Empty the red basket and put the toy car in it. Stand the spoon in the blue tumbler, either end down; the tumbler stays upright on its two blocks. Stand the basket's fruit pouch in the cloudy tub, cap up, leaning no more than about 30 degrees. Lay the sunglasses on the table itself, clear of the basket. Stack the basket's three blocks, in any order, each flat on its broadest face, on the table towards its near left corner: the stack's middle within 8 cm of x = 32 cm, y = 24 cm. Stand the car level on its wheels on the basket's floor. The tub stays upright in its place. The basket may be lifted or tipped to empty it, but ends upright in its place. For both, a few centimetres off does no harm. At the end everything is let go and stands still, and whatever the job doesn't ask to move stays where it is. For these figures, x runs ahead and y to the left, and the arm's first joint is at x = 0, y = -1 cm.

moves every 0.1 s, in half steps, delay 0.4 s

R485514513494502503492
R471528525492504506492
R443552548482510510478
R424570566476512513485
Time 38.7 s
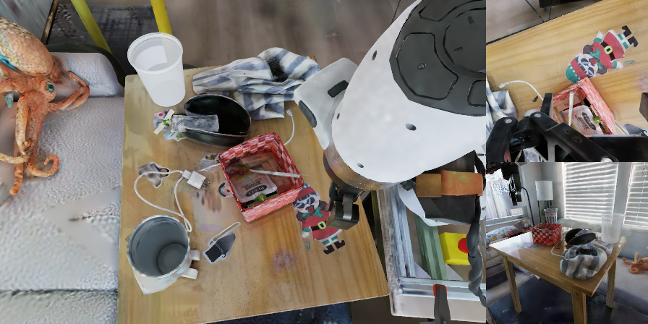C563 R533612300509597523481524405088e640542323

R415580576469514515472
R413584578468512516482
R430570563474510514479
R445554547479508511485
R468530522485504508495
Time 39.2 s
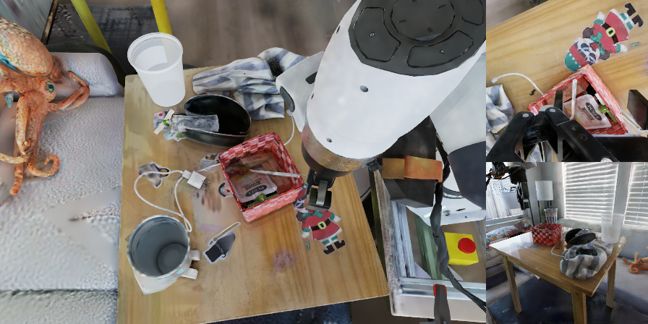C563 R525619307504599516476517404066e639542324

R483512506490500505500
R493500499494498503500
R496496496
R497496497
R497496497
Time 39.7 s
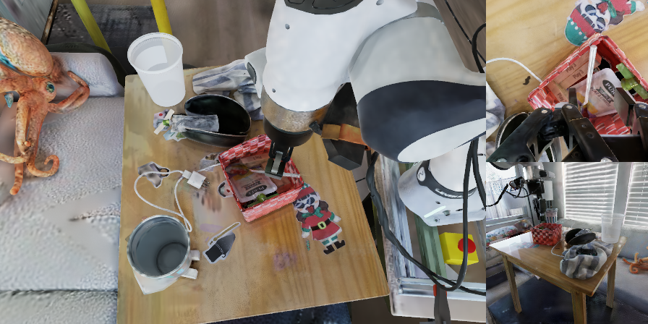C563 R514631318498600503468503405044e633540325

R499496499
hold
R500498503
R502498504
R502498504
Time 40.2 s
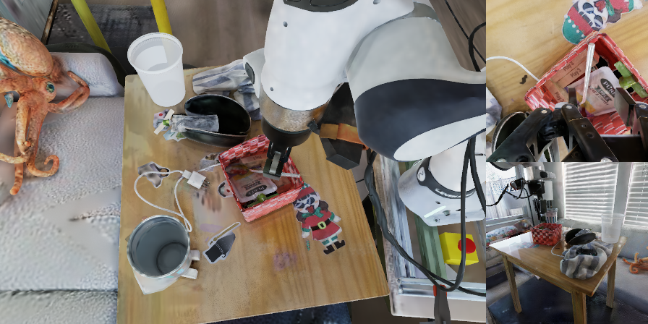C563 R513631317498600502469501405044e632540325

hold
hold
hold
hold
hold
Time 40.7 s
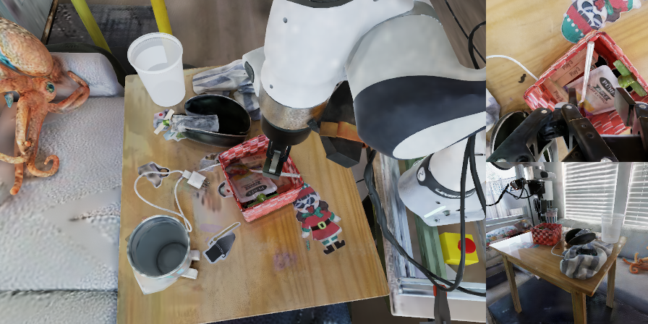C563 R513631317497600501469500405044e632540325

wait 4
R506510497509502517489
R511520494521504533489
R520536494530506547480
R531546496540508554489
R528550505534508543489
R520550514525506529500
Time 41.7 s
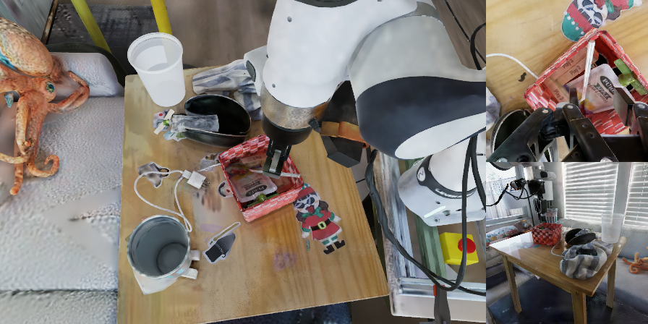C563 R512631317494600502469500405038e634541325

R505542521515506517500
R491538521510504510500
R485524516506502505500
R486514506506502503500
R487508499
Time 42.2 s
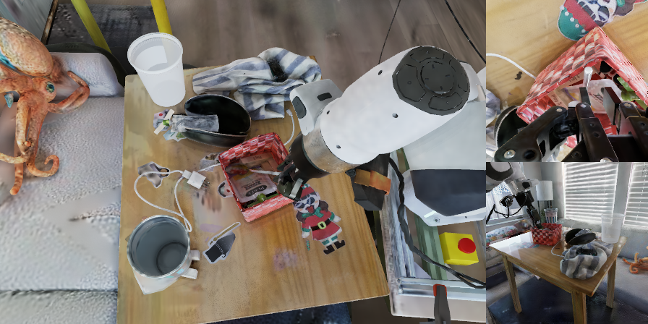C563 R516641315470594517466506406022e648545320

R487504496
R487502496
R487502496
R489502498504500501478
R490502496503500500478
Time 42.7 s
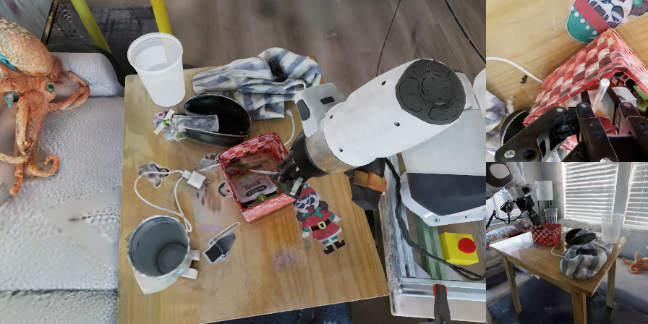C563 R516644318468593518465506407021e648545319

R491500497500500500481
R494498497500500500490
R497496500500500500494
R500496500500500500495
R500498500500500500495
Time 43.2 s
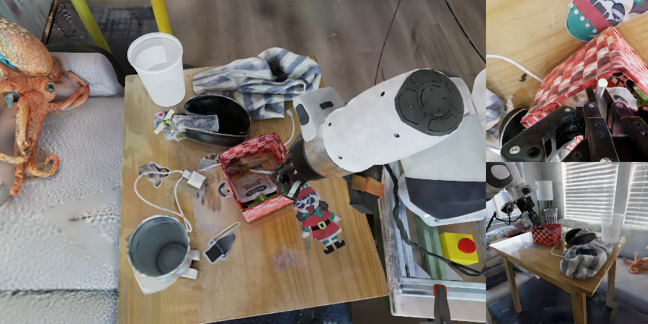C563 R515645317467592520465508407008e647545318

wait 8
R511480497
R521462492
R528424491
R536392488
R532366484493504493495
R525354479486508489495
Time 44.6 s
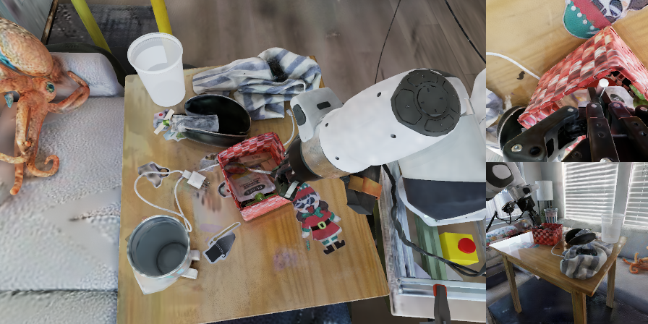C563 R514644317467592520465508407005e647545318

R502356474472518477495
R481362468462524464495
R459374462455530455495
R437382459450534451495
R415398447449538446495
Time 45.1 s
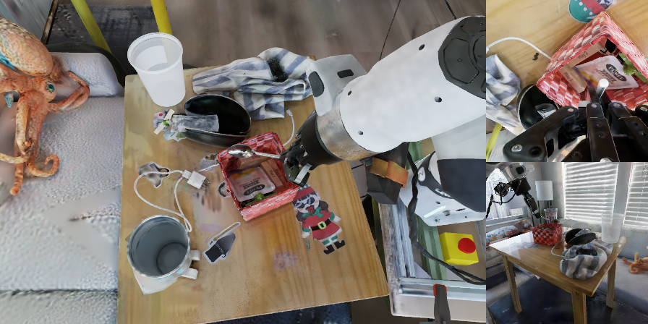C563 R517624316470593522460509409005e653547319

R402410438447540445495
R389428420449540446495
R380442406449538446495
R374464395452536452495
R372480388455532455495
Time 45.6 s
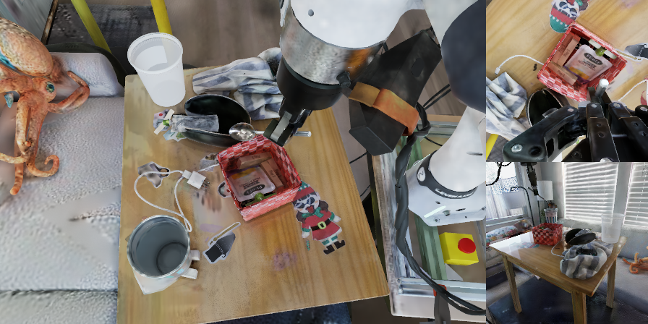C563 R512599312494600504442500419005e635542322

R372490382458530457495
R376494378459528456495
R380494376461528460495
R382492380462526461495
R402492400468522467495
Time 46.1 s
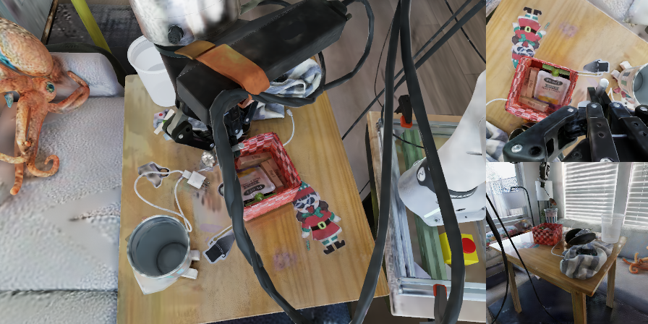C563 R492592299517596476422498437005e597543329

R421488415472516474495
R447480439480510484495
R473478458486504492495
R492480468490500496495
R503480470491498497495
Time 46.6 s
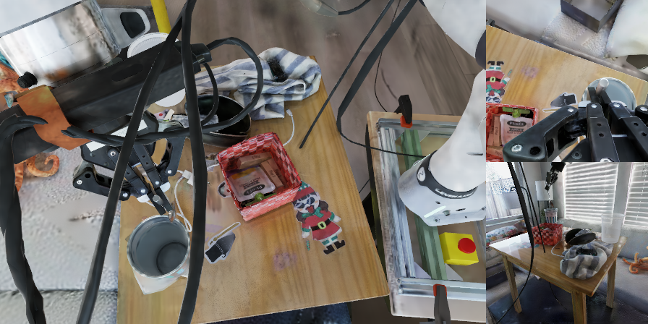C563 R472594282530583454412506452005e566559332

R509482470493498496495
R512486470493496496495
R508494474496496496495
R504500484
R498502493
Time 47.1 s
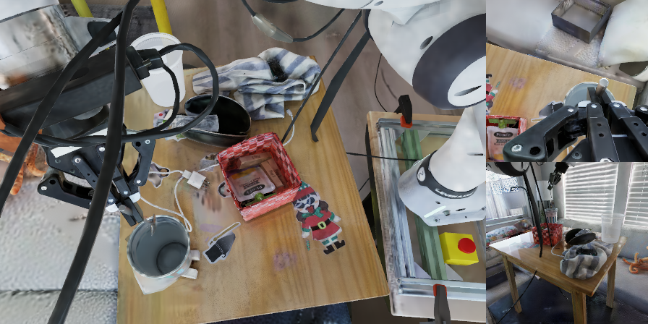C563 R466593279531580449411506456005e555571331

hold
R499500504e503494503
R500498506e507490504
R502498504
R503498503
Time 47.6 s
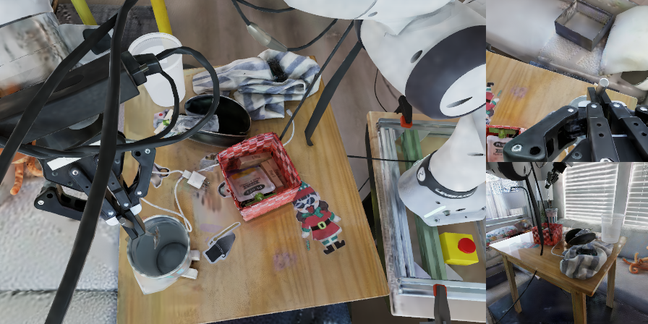C563 R468591275534578447412507454005e553573329

R503500503e510486504
R503500503
R503500503
R503500503e510486504
R503500503e510486504
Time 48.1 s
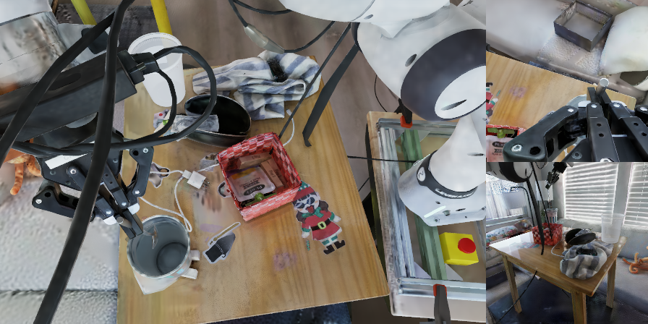C563 R467591275534578447411507454005e553574329

Re510486504
R503502503e510486504
R503504503e510486501
R503504503e510486501
R501504501
hold
Re510488501
Re510488501
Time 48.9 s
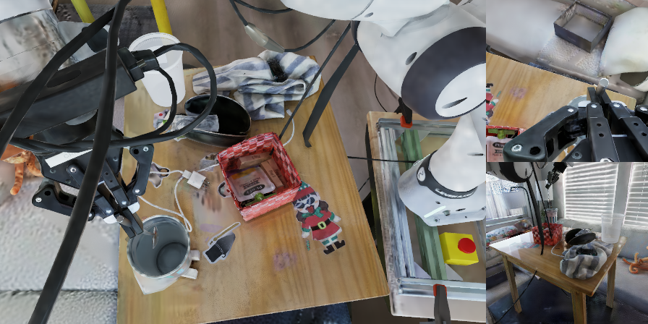C563 R467591275534577446411507454005e553574330

Re507490501
Re507490501
Re507492501
Re506492503
Re506492503
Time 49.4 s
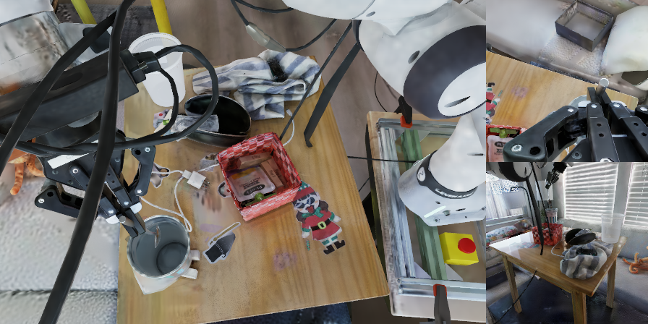C563 R468591275534578447412508454005e553573330

Re506492503
Re506492503
Re506492503
R497518497e520474511
R497538497e530460515
R501562499
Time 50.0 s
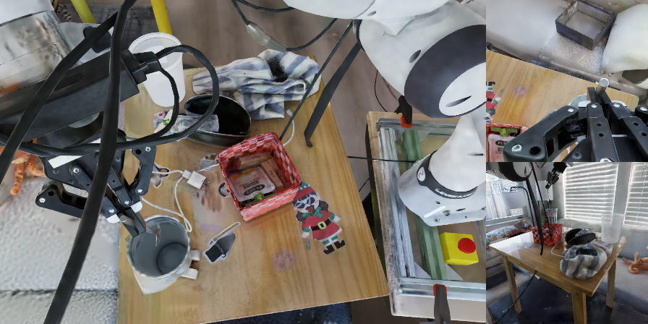C563 R468591276534578448411508454005e553573330

R507578501
R511584502
R514586502
R516586501
R514584502
R514576502
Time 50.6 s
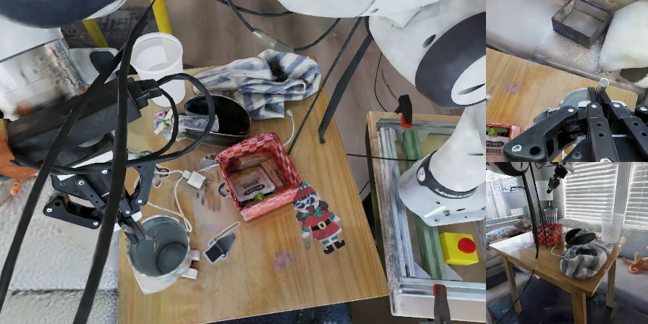C563 R466600275533578447411507454005e556570331

R511568502
R509552503
R509538503
R506528503
R504522501
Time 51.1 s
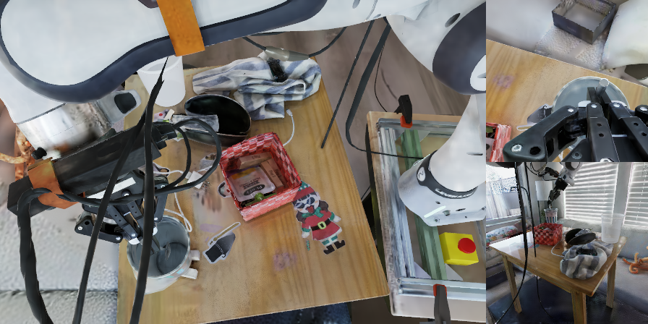C563 R466617275534578447412508454005e559565333

R501512501
R501504501
hold
R500494500
R499494499
